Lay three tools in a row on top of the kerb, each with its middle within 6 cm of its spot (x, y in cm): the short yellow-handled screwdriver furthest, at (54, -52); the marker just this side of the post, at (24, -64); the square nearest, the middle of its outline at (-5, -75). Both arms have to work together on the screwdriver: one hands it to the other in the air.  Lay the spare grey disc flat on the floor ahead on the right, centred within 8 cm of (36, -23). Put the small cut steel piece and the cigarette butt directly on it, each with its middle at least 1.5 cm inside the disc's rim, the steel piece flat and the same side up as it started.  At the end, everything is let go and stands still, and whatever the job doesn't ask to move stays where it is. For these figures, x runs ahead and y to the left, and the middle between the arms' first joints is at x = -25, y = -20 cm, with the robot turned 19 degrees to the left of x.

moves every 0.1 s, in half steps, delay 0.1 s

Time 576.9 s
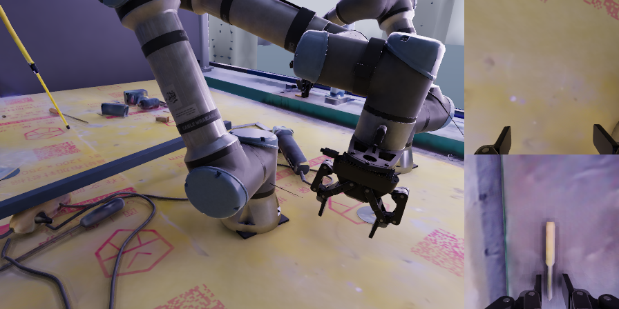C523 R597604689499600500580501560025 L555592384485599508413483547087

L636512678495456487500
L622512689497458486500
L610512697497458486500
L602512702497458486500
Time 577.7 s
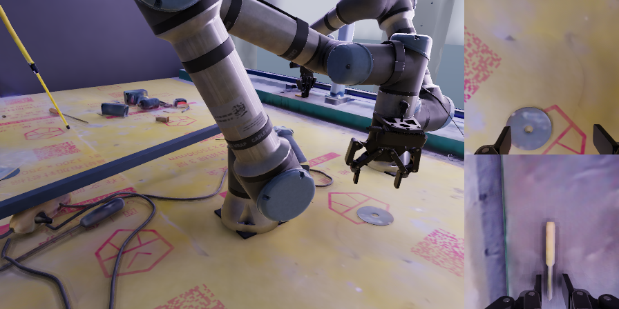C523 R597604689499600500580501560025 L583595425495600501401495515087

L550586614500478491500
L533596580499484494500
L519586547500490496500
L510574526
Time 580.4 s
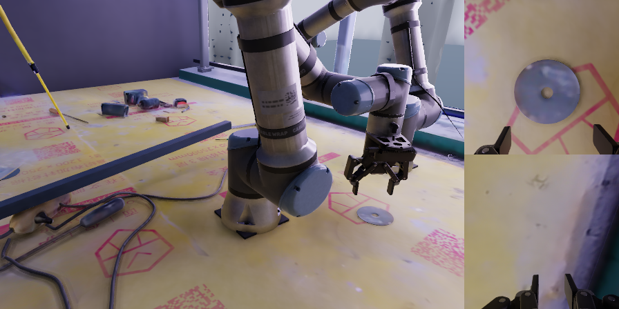C523 R570597653500600499556501583031 L592613445500600500400500501087

R377522321500454500500 L503516498
R377522321501454502500 L506532494
R377522321501454502500 L506550494
R378522323501454502500 L502566492
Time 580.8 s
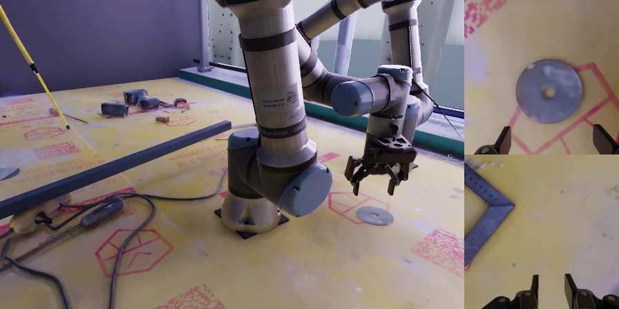C523 R555600632500600499539501592031 L593614445501600500400501501087

R377522321500454500500 L501562493
R377520321500454500500 L499554494
R378520323500454500500 L498540492
R378520323500454500500 L497530490
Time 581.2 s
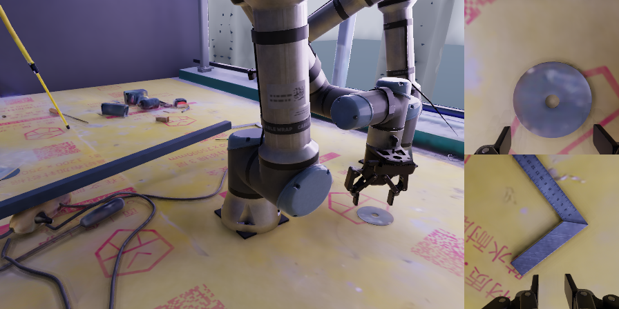C523 R540603611500600500521500598031 L593621445501600500400501501087

R385520335500458500500 L497520486
R392518345500460500500 L497514483
R409516366500466500500 L497508479
R421516384500470500500 L497506479
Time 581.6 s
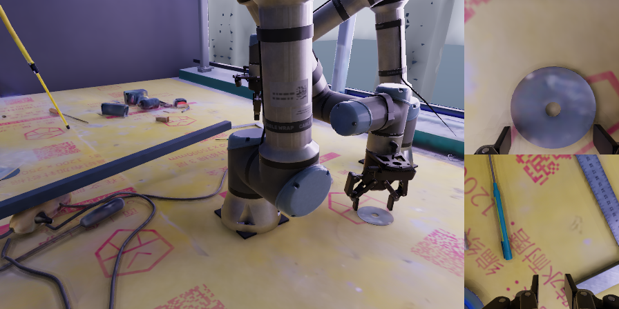C523 R526604591500600500503500600031 L593623443501600500400501501087

R441514411500476500500 L496504477
R455512431500482500500 L496504477
R471508457500488500500 L497502483
R481504474500494500500 L498502488
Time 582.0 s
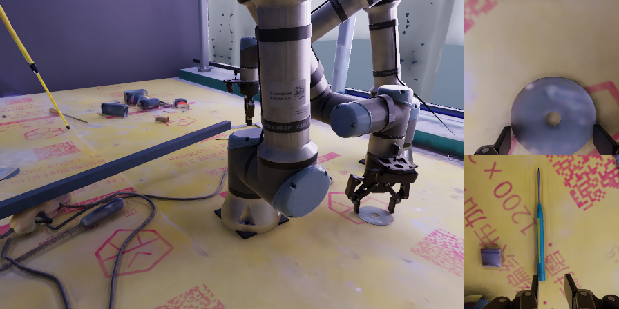C523 R518606579500600500492500600031 L593624441501600500400501501087

R489502485 L498502492
R494502494 L497502495
R496502497 L498502497
hold
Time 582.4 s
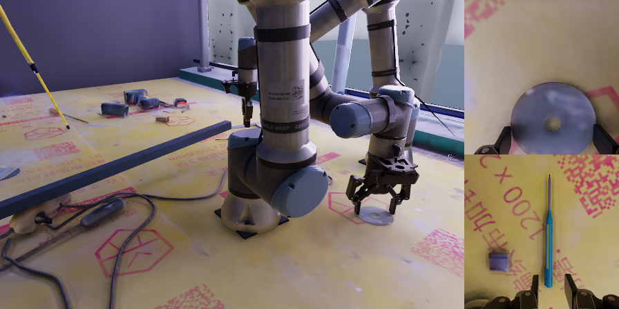C523 R516606577500600500490500600031 L593624440501600500400501501087

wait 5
R493510499
R483522498
R473544497
R468562495500502500500
R473568497
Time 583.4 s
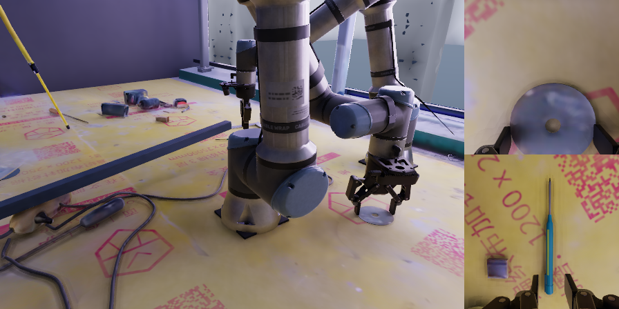C523 R514609577500600500490500600031 L593624440501600500400501501087

R482568496
R490558499
R497548499
R500534500
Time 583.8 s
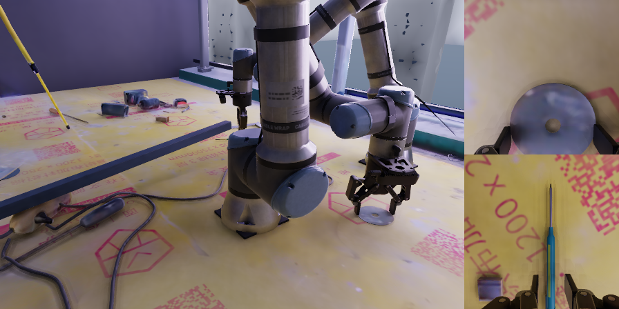C523 R511617576500600500491500600031 L593624440501600500400501501087

R502522499
R502514499
R502510499 L498502501
R502504499502500499469 L498502501498500501492
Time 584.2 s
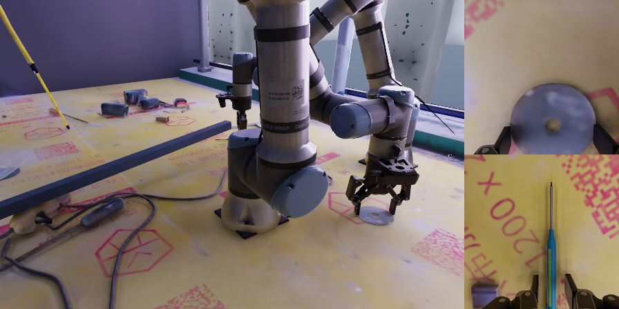C523 R511620576500600500491500600031 L593624440501600500400501501087

R503502498502500499469 L498502501498500501492
R504500500502500499469 L498502501498500501492
hold
R500500500500500500483 L500500500500500500493
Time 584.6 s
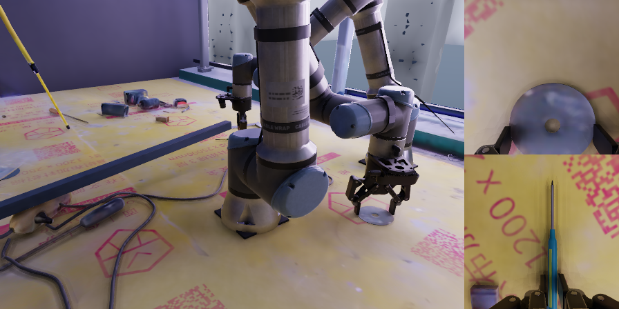C523 R511620576500600500491500600013 L593624440500600500400500501086

R500500500500500500490 L500500500500500500494
R500500500500500500490
R500500500500500500490 L497500499
L497498499
L497496499
L497496499
hold
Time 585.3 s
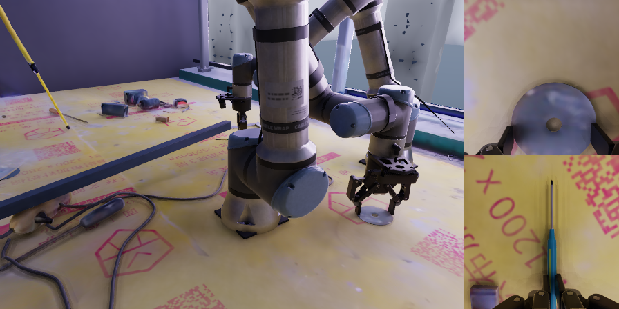C523 R511621576500600500491500600010 L593623440501600500400501501082

hold
hold
hold
hold
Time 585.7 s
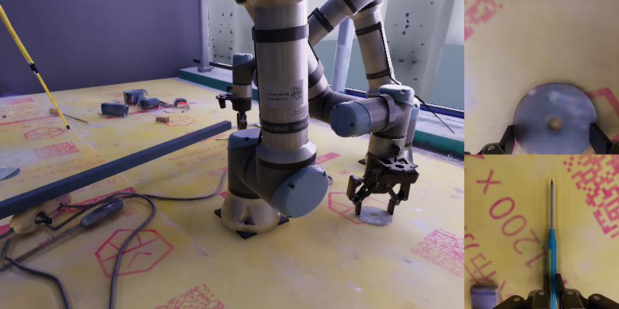C523 R511621576500600500491500600010 L593623439500600500400500501081

hold
R503482501 L501498502500500500507
R503466501 L501498502500500500507
R525440507500504500490 L501498502500500500507
R542418513500508500490 L503498501500500500507
R585422526500518500490 L503482501
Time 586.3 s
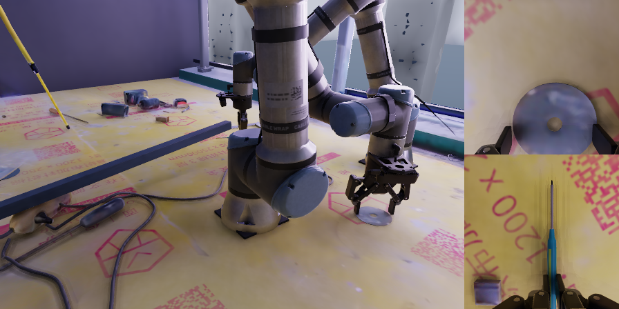C523 R512617576501600500492500600010 L593623439500600500400500501086

R626432537500526500490 L504466503
R663448546500534500490 L503440505
R688458553500540500490 L502420508
R701464557500542500490 L500428525
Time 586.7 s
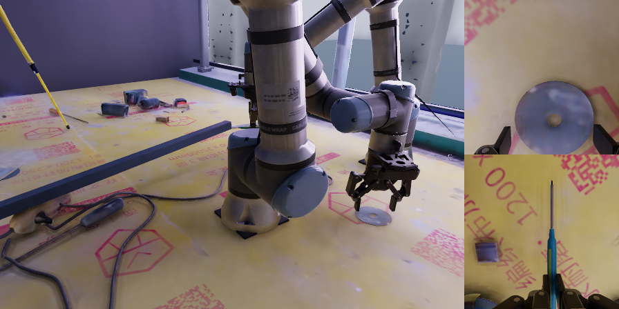C523 R525609580501600500501500600010 L593620439500600500400500501087

R710468559500544500490 L496442541500498500500
R714470559500544500490 L495464549
R715472561501544502490 L495482549500496500500
R717472560501544502490 L497492536
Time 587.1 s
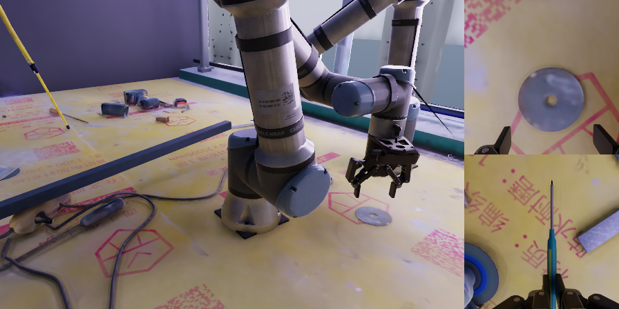C523 R550605588501600500519500598010 L592613443500600500400500501087

R717472560501544502490 L500498525
R716472558500544500490 L501498513
R716472558500544500490 L500498509
R716472558500544500490 L501498506
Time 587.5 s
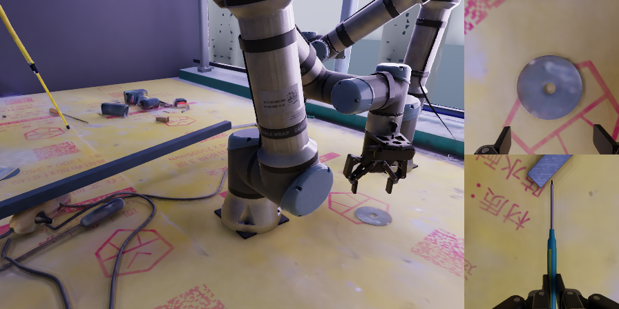C523 R576601595500600500537500593010 L592612447500600500400500499087

R718472557500544500490 L502498503
R718472557500544500490
R718470557500544500490
R718470557498544501490
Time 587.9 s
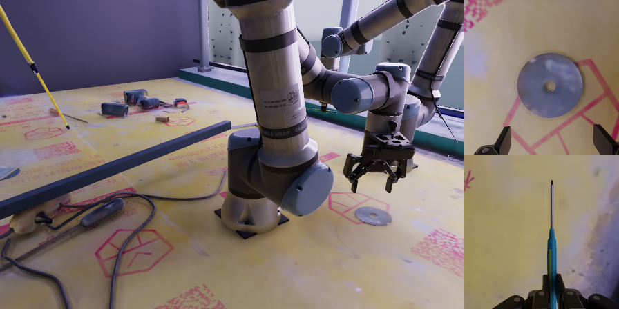C523 R602598603501600500553500585010 L592612447500600500400500499087

R716470558500544500490
R709470557501544502490
R700472555500542500490
R679476549500536500490
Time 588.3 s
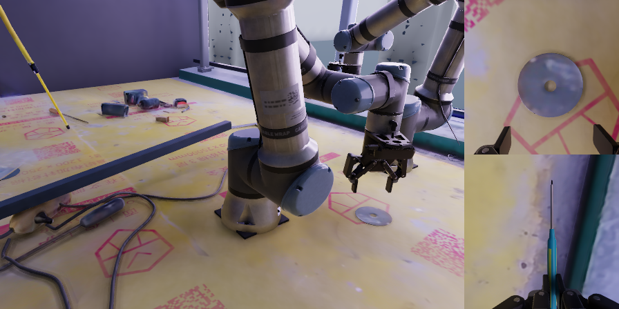C523 R628595610500600500568500573010 L592612447500600500400500499087

R657480543500532500490
R622506533500524500490
R592528524500518500490
R557546516500512500490
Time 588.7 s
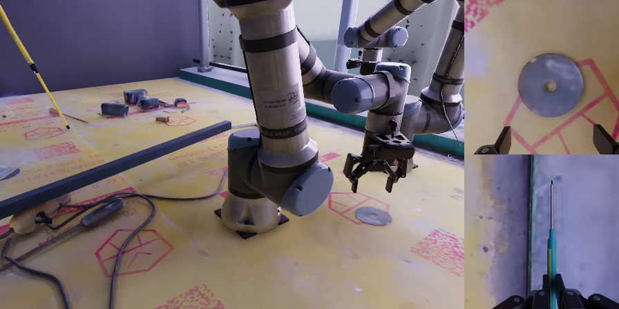C523 R647593615500600499578500563010 L592612447500600500400500499087

R534556511501506502490
R519554505
R508546502
R504532500
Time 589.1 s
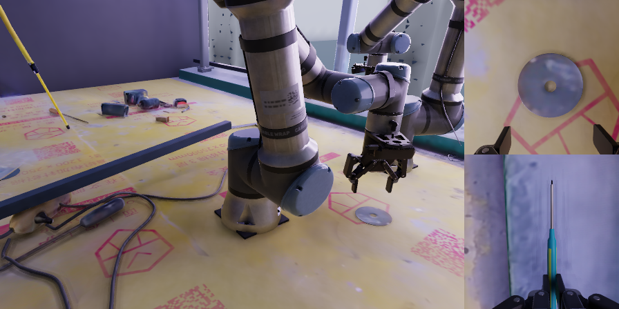C523 R653599617500600499580500560010 L592612447500600500400500499087

R503522501
R500512500500500500517
R500506500500500500517
R500502500500500500517
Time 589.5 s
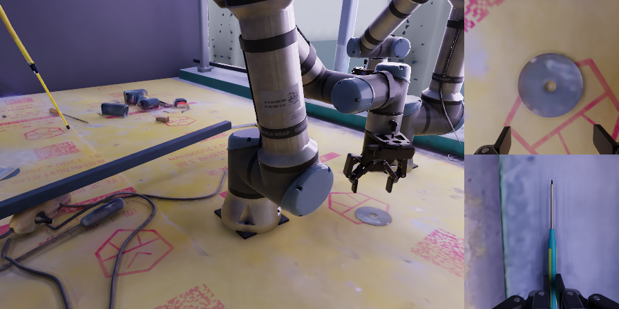C523 R653602617500600499580501560010 L592612447500600500400500499087

R500500500500500500517
R500500500500500500508
hold
hold
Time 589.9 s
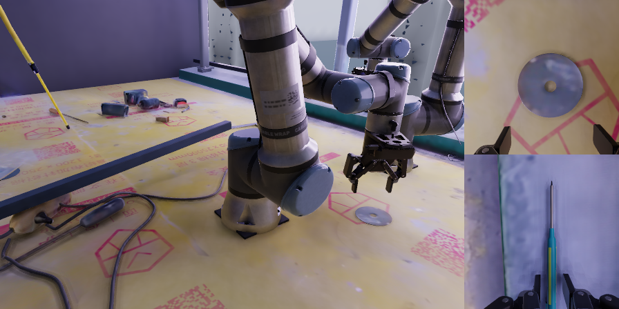C523 R653603617500600499580501560027 L592612447500600500400500499087

R498482501
R496466500
R475448500500502500524
R453436501502504499524
R408450499502506499524
R371470499502508499524
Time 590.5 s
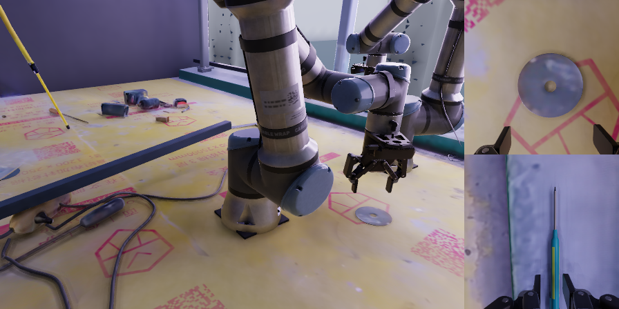C523 R650598616500600499580501560034 L592612447500600500400500499087

R333490497500508500510
R309506495500510500500
R294516492500510500500
R285522492500510500500
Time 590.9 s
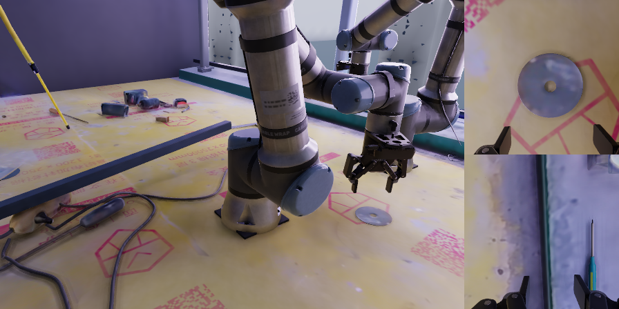C523 R635595617500600500582500557051 L592612447500600500400500499087

R280524492500510500500 L498516492
R278524492500512500500 L497530483
R276524493500512500500 L496550481
R274524494500512500500 L496566481
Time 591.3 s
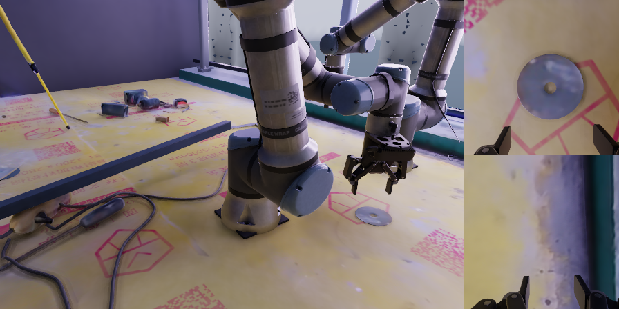C523 R609598616500600500584500554051 L592613447500600500400500499087

R274524494500512500500 L497564486
R274524494500510500500 L499556489
R276524493500510500500 L499544489
R276524493500510500500 L499532489
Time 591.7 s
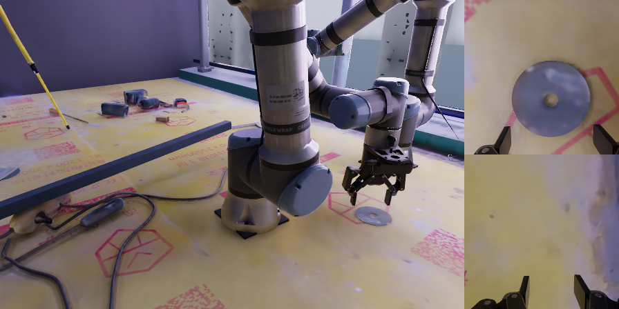C523 R579602615500600499587500549051 L592621445500600500400500499087

R287524493501510502500 L499522487
R299522493501510502500 L499512482
R327520494501510502500 L500508479
R350516495500508500500 L499504478
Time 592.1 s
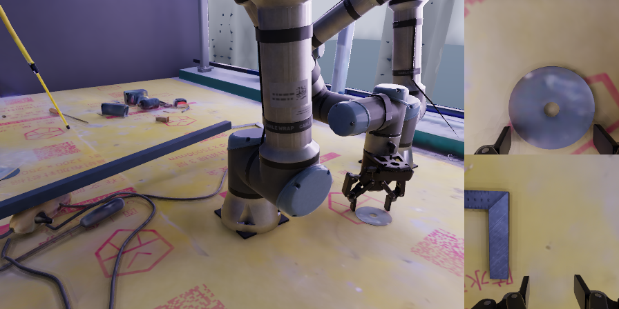C523 R554605615500600500589500545051 L592624443500600500400500499087

R383512497500506500500 L499502478
R411508497 L499502478
R443506497 L500502484
R465502499 L500500488
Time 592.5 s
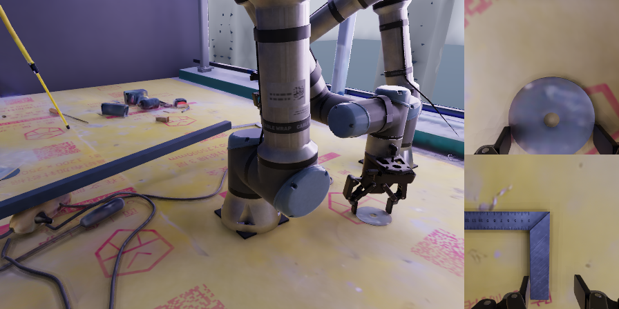C523 R540606614500600500590500543051 L592624441500600500400500499087

R481502499 L501500493
R490500499
R495500498
hold
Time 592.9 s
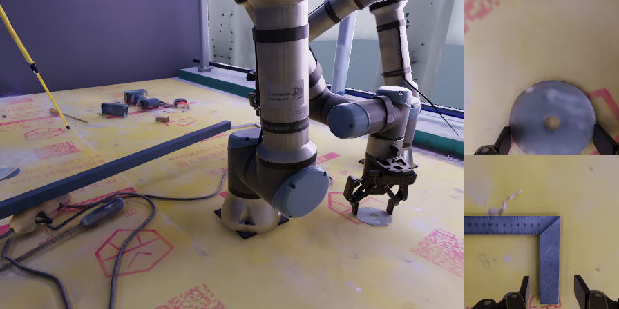C523 R535607614500600500590500543051 L592624440500600500400500499087

hold
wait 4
R499510510
R495522519
R492544527
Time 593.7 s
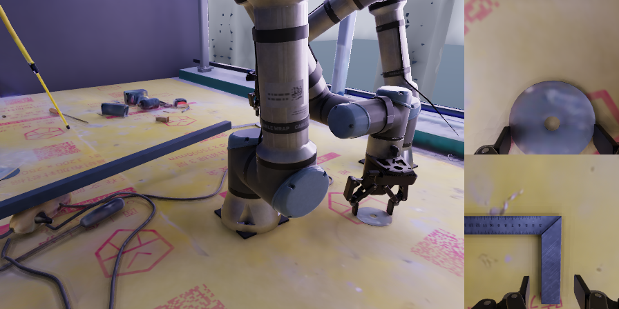C523 R535607614500600500590500543051 L592624439500600500400500499087

R489562534501502502500
R492568527
R495570519
R498558513
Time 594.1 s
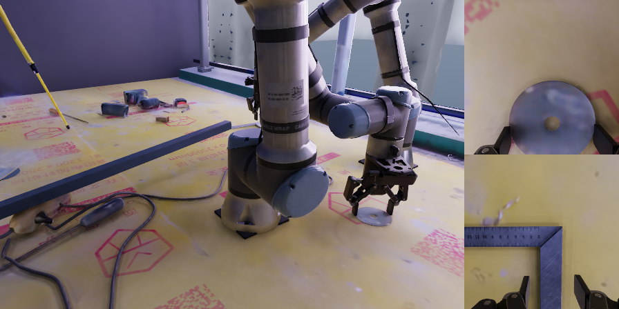C523 R534612617500600500591500542051 L592624439500600500400500499087

R501550506
R502534503
R501522502
R503514501
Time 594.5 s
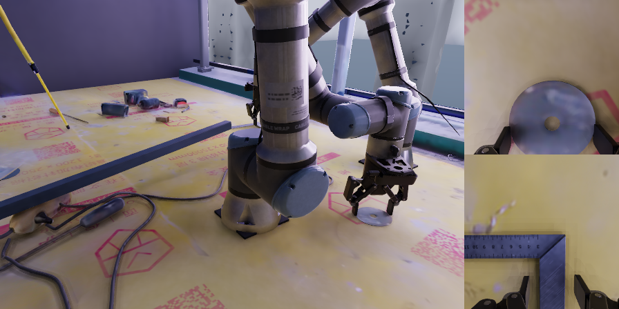C523 R533619618500600500591500542051 L592624439500600500400500499087

R502508499
R502504499500500500460 L500500500502500499492
R502498499499500498460 L500500500502500499492
R500496500500500500460 L500500500500500500492
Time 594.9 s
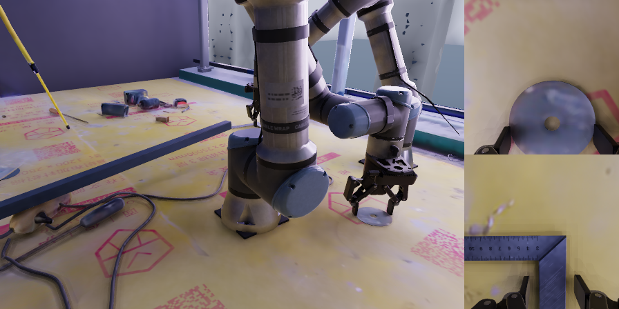C523 R534621618500600500591500542051 L592624439500600500400500499087

R500496500
R500496500500500500463 L497502499500500500494
R500496500500500500471 L497502499500500500494
R500496500500500500471 L497502499500500500494
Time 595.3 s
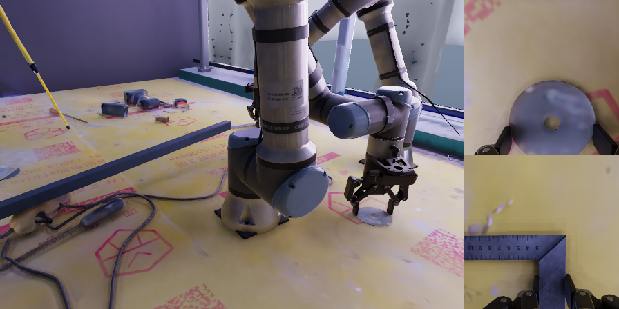C523 R534621618500600500591500542029 L592624440500600500400500499086

R500496500500500500471
R500496500
R498496501
R498496501
